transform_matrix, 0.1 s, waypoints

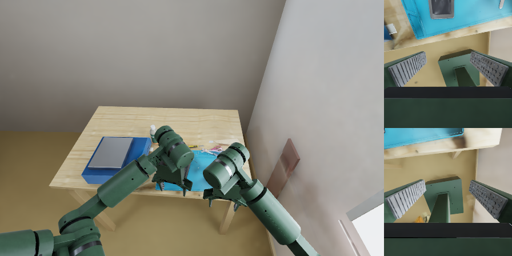R 403 -117 110, 0 0 -100, -18 -98 0, 85. L 464 77 110, 0 0 -100, -24 -97 0, 85. Base. Camera 114 -1 829, 71 0 -71, 0 -100 0
right matrix: 0.983 -0.181 0.005 0.403 -0.181 -0.983 0.003 -0.117 0.004 -0.004 -1.000 0.110; gripper: 0.085
left matrix: 0.971 -0.238 0.002 0.464 -0.238 -0.971 -0.002 0.077 0.002 0.001 -1.000 0.110; gripper: 0.085
base: 0.000 0.000 0.000

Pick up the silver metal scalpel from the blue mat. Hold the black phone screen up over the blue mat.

right matrix: 0.983 -0.183 0.006 0.403 -0.183 -0.983 0.004 -0.118 0.005 -0.005 -1.000 0.110
left matrix: 0.971 -0.238 0.001 0.465 -0.238 -0.971 -0.005 0.077 0.002 0.005 -1.000 0.110
base: 0.015 -0.001 0.000
